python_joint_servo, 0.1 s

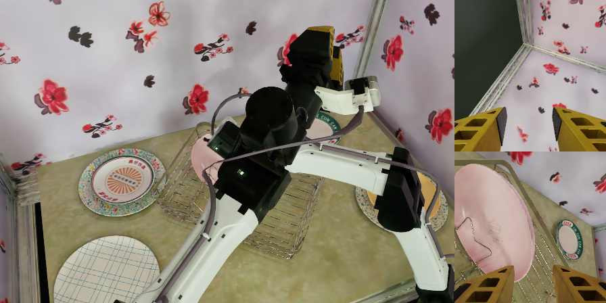R joints 45 123 117 -53 46 7, 443 -27 217, 76 -26 -60, 16 -82 55, 32. L joints -59 89 107 6 -6 78, 250 -64 622, 57 -71 41, 6 -47 -88, 42. Camera -196 262 964, 64 -24 -73, -35 -94 0
right.servo_j([0.791, 2.142, 2.039, -0.930, 0.811, 0.129])
right.gripper.move(0.032)
left.servo_j([-1.036, 1.545, 1.872, 0.112, -0.109, 1.370])
left.gripper.move(0.042)

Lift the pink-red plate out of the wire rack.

right.servo_j([0.792, 2.157, 2.051, -0.939, 0.806, 0.135])
left.gripper.move(0.041)
